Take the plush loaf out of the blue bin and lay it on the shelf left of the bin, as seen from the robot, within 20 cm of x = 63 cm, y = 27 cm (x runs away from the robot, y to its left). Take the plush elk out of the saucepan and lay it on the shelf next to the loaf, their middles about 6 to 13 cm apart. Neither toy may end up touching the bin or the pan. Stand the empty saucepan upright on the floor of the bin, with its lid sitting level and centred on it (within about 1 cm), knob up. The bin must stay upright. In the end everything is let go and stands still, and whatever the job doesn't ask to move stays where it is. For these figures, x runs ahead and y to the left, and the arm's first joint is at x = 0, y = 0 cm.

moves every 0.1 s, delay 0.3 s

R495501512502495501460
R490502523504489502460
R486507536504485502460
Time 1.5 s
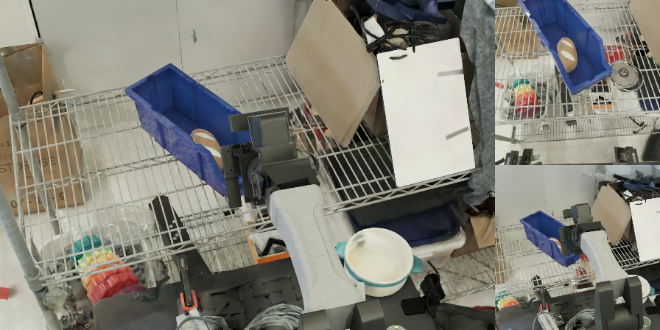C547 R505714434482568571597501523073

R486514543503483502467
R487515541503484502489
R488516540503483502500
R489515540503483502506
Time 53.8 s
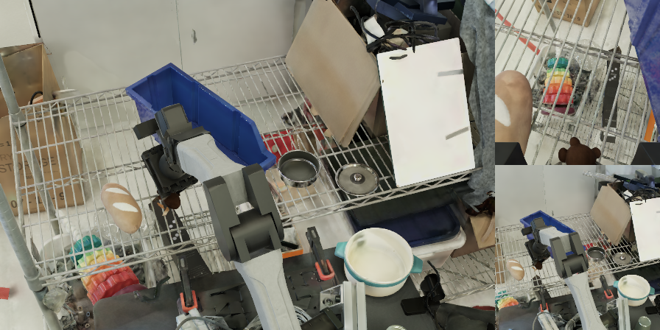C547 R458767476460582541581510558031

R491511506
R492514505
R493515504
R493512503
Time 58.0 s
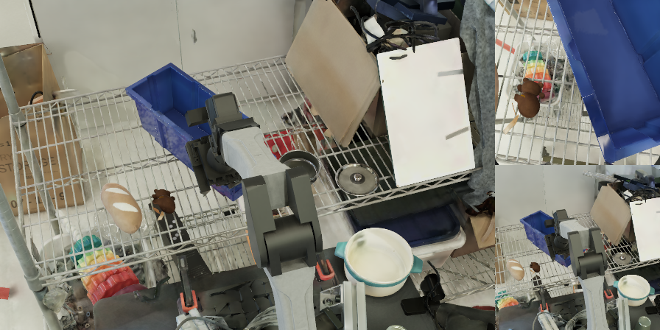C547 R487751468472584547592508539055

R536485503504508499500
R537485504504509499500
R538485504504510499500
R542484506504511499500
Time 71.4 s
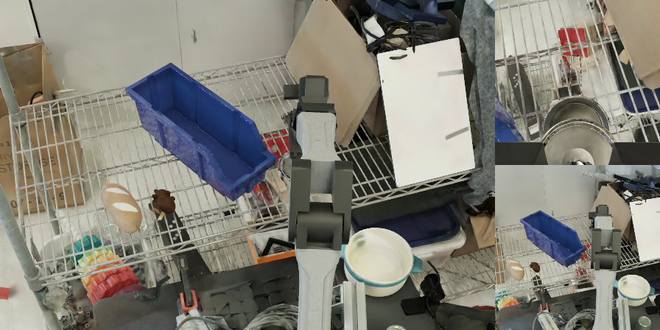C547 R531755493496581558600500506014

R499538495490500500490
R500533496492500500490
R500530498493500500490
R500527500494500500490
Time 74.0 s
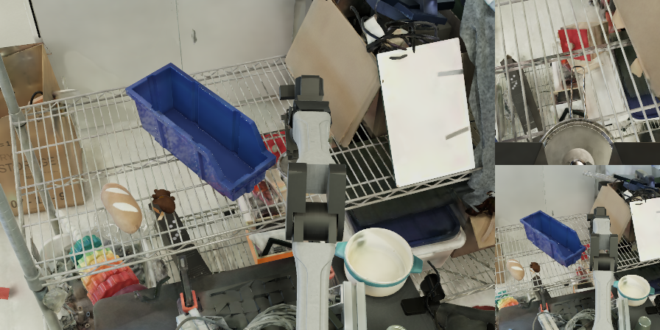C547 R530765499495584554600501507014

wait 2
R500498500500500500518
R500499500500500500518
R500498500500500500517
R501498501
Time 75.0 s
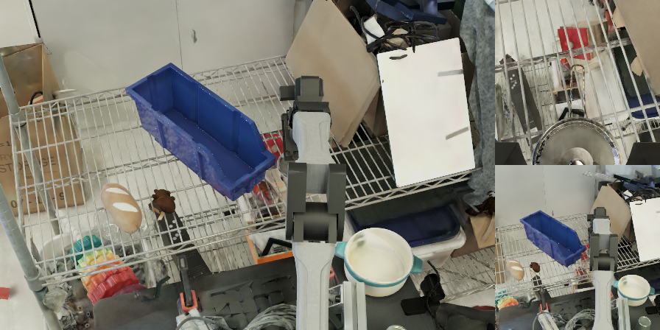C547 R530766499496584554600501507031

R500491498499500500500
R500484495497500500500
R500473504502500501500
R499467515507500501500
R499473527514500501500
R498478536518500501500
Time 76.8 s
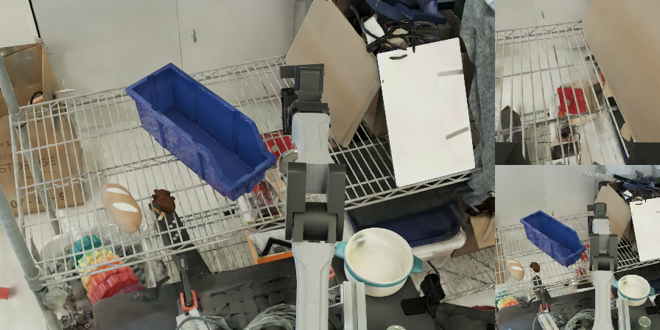C547 R530756517496562579600498507031

R497531502
R498528502
R498527502
R498525502
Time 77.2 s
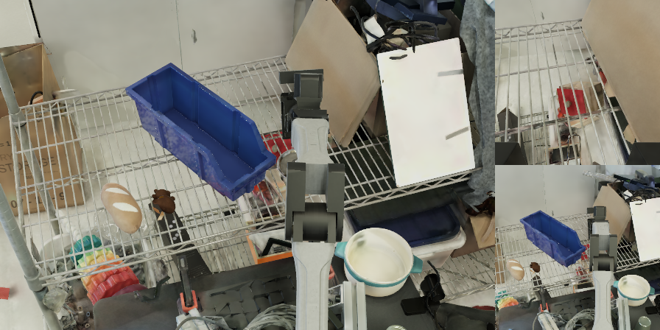C547 R530760518496561579600498507031

R498525501
R498526501
R498526500
R498523500
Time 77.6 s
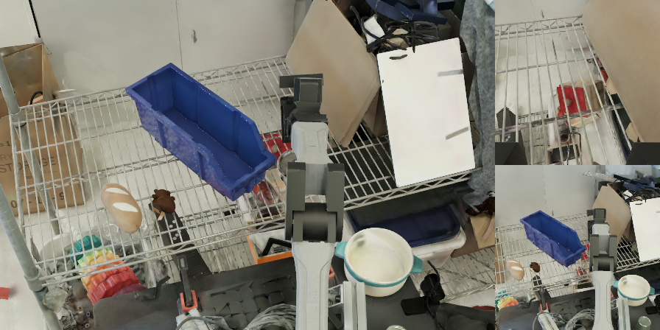C547 R530762518495561579600498507031

R498521501
R499519501
R498518502
R499519501
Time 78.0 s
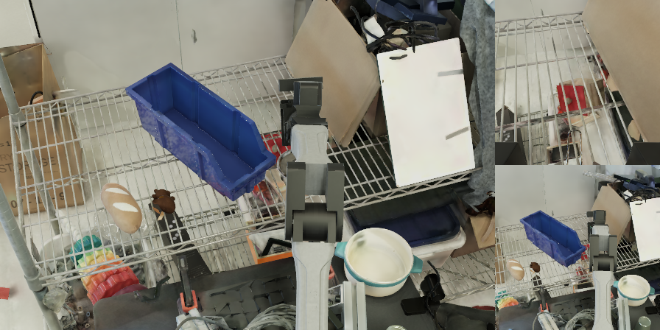C547 R530764518495561579600498507031

R499518500
R499514499
R500506500
R500498501
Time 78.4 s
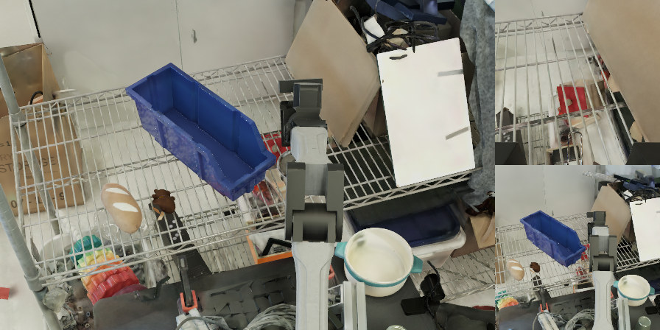C547 R530766518495560580600499507031

R501494502
R501495502
R501496501
R501496500
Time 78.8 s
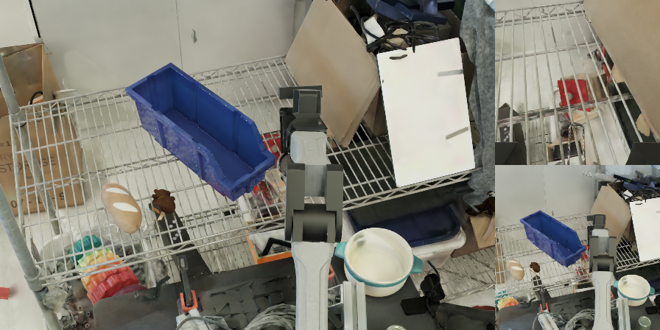C547 R529770518494562579600500507031

R501496500
R500496500
R500496500
R500496500
R501497500
R500496500500500500468
R500497500500500500468
R500497500500500500482
R500497500500500500487
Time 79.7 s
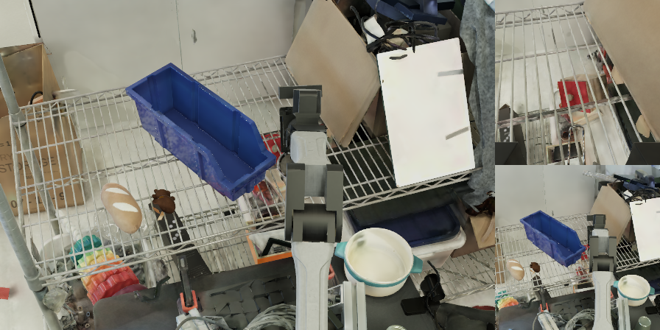C547 R529770518494561579600500507025

R500497500500500500487
R500497500500500500487
R500497500
R500497500
R504491496499499500490
R509485492499498500490
R511471485498495500490
R514458479499492500490
R517442473502487499490
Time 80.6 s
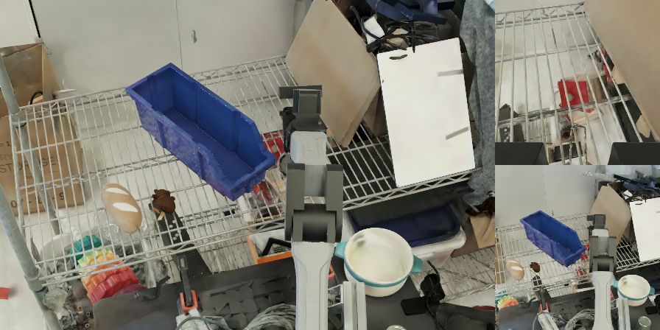C547 R529770517494562578600501507014

R516432469504484499490
R506437464504479499490
R494447462504476499490
R479466461502474500490
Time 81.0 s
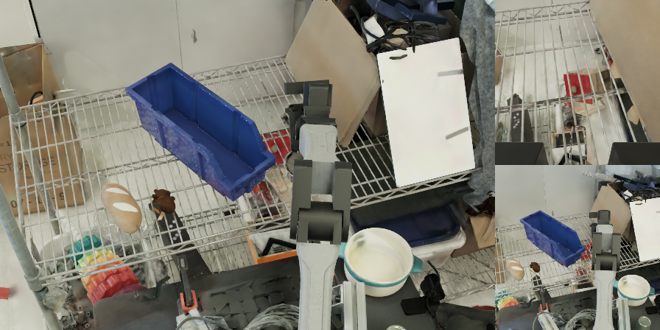C547 R532761510487564576599503514014

R470482461500474500490
R474493470500479500490
R471496472500480499490
R466494473501479499490
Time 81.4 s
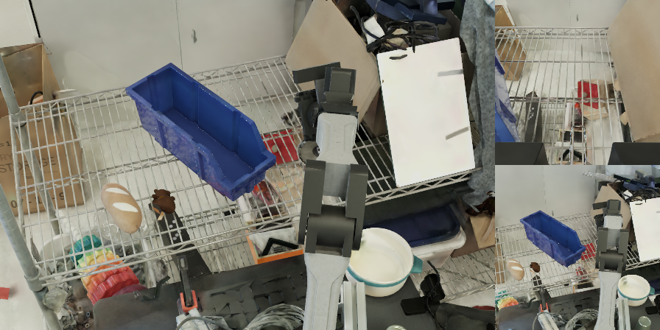C547 R532742499473560575594501533014

R470492478502482499490
R464491481503483500490
R463493485503485500490
R465496486502487500490
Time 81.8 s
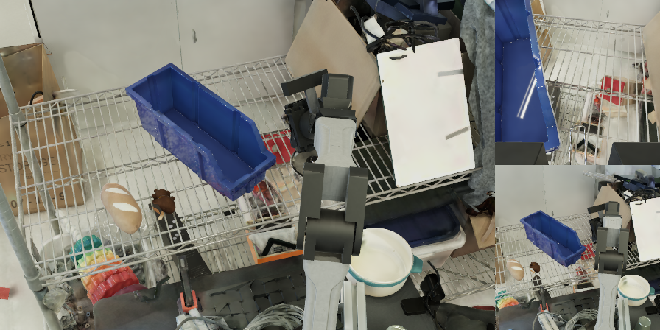C547 R525742491459562567587503549014

R467499490502489499490
R472500493502491499490
R478499496502493499490
R482498498502495500490
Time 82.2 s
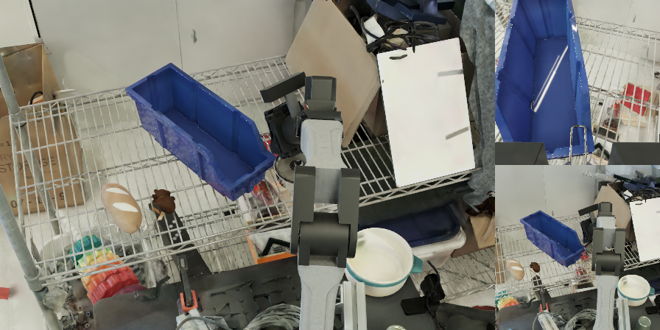C547 R514741486450561561579503561014

R487498499503496500490
R489499501502497500490
R490500502503497500490
R489499504503498500490
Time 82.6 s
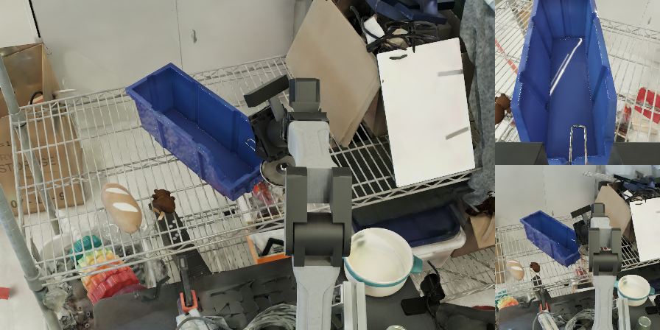C547 R507742485447562558575503566014

R489500505503498500490
R489501506503498500490
R491502506503498500490
R495502506
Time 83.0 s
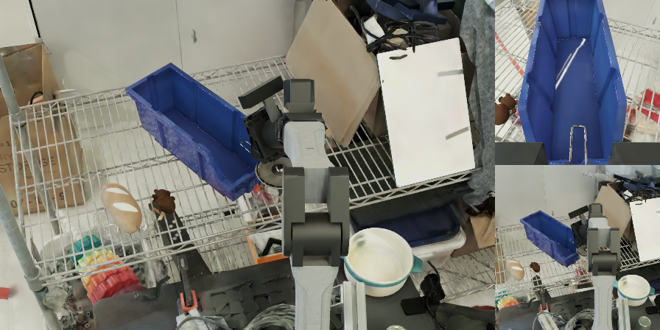C547 R505743484446562557574504567014

R497502507
R498502506
R498502506
R498502506
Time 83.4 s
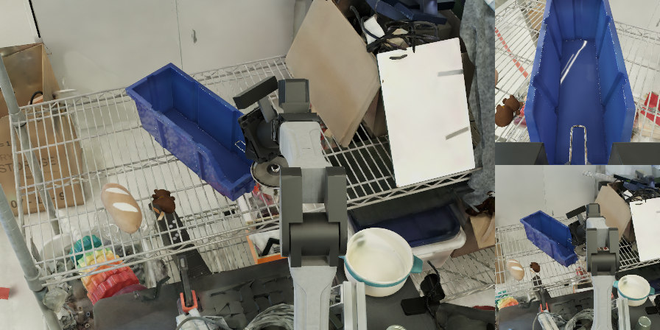C547 R502742484445562556573503568014

R498503505
R498503504
R499505502
R499506500
R500506500
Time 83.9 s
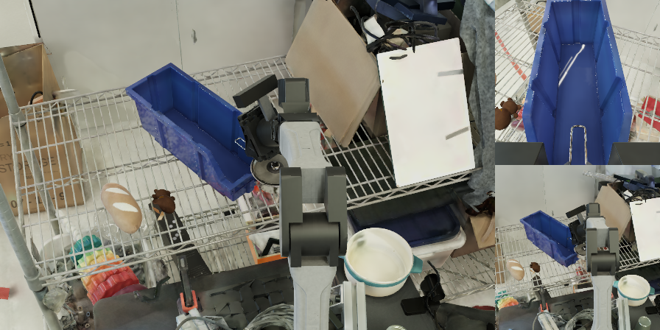C547 R502741485445560558573502568014

R500504499
R500502499
hold
hold
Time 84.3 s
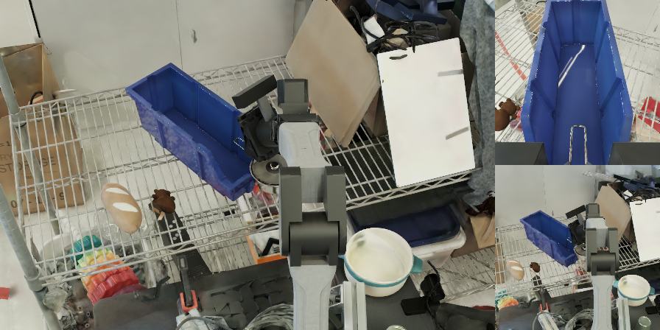C547 R502743486445560558573502569014

R494502506499501500490
R487504513498502500490
R478505523
R472503530
R480498523
R481497523499502501490
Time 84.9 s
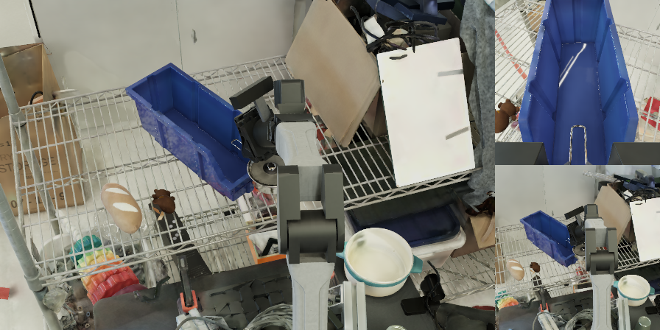C547 R499745488444561557572503569014

R481498524499503501490
R485498521499503501490
R485501521499503501490
R480502521499503501490
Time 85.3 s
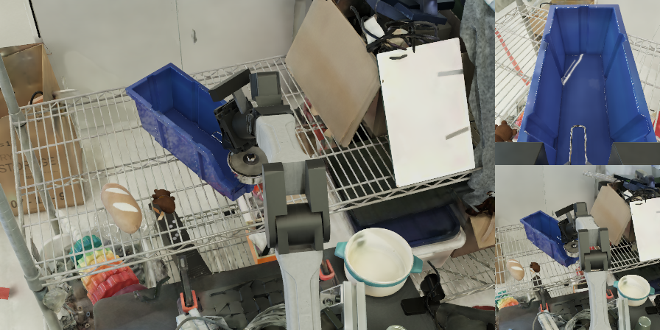C547 R489746496442560556571502570014

R479504524501502501490
R481506521
R490515512499502499490
R499521508498502498490
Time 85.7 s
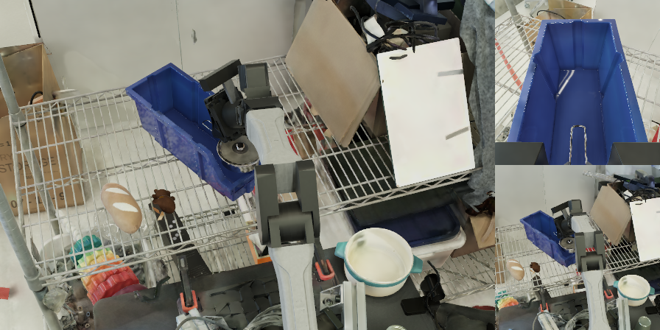C547 R483747505442557558571502570014

R505527502497503497490
R505528502497502497490
R506521502499502498490
R506520503499502498490
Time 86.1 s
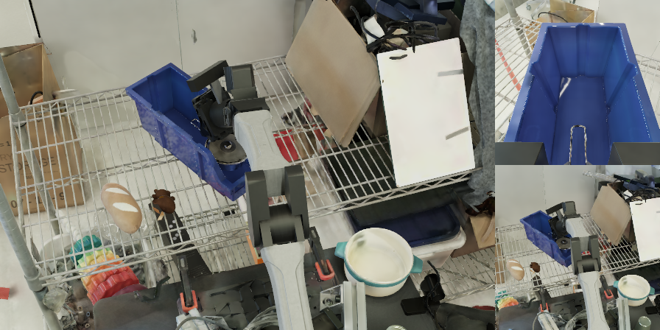C547 R478752509441557557571501571014

R505518502
R505516503
R505514503
R505512503500502498490
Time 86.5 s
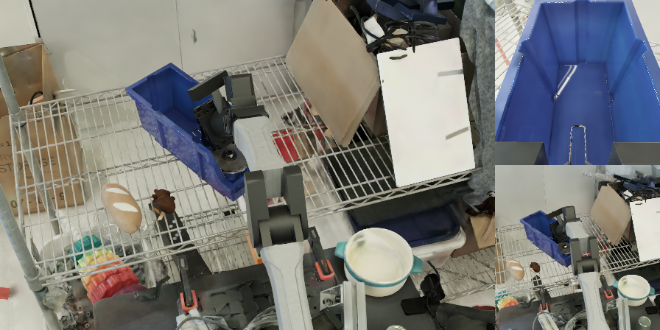C547 R478759509442559556571503570014

R504510503
R504510503
R504511503
R504513502
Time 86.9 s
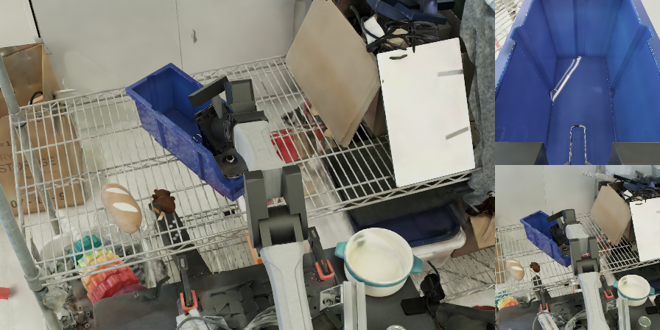C547 R478763509443560556571503570014

R504514501
R504512501
R504509501
R504506502
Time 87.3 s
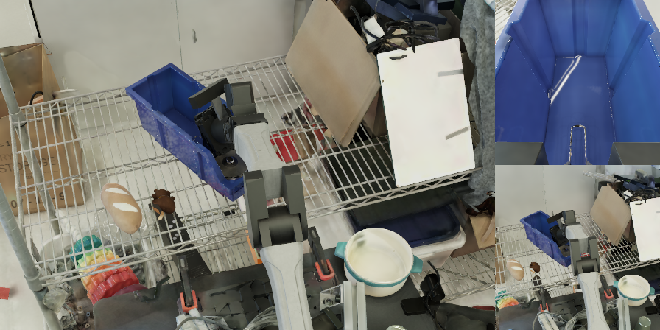C547 R478764509443560556572502570014

R504504502
R504504501
R504504501
R503504501
